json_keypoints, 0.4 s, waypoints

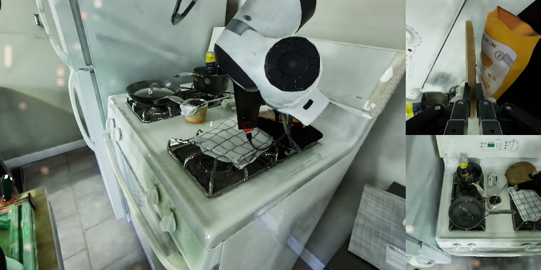R 741 -70 129, 76 45 -47, -22 -50 -84, 10. Camera 231 -365 341, 53 66 -53, 79 -61 4
{"arm": {"points": [649.8, -124.6, 184.9, 744.0, -62.5, 141.4, 737.4, -77.6, 116.0]}}

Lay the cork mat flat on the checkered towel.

{"arm": {"points": [597.9, -165.6, 212.9, 681.4, -91.1, 168.6, 677.6, -100.0, 151.0]}}
